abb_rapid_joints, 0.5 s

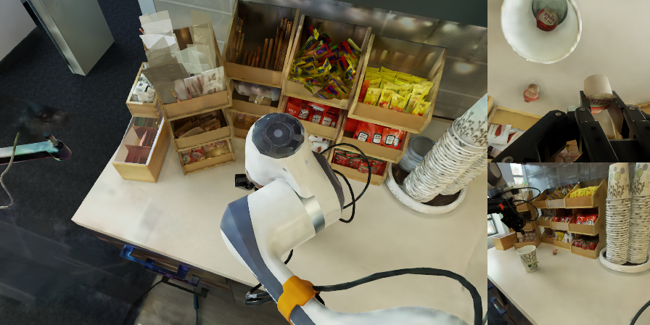R joints 78 -59 -63 -145 -60 115 29, 457 63 180, 25 8 -97, -36 93 -1, 25. Camera 133 -9 841, 48 18 -86, 34 -94 -1
MoveAbsJ [78.4,-58.8,-63.0,-144.8,-60.2,114.6,29.2], vmax, fine, tool0;
g_MoveTo 25.1;

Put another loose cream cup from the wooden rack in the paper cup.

MoveAbsJ [70.8,-62.8,-61.5,-146.9,-58.0,108.3,27.2], vmax, fine, tool0;
g_MoveTo 24.9;
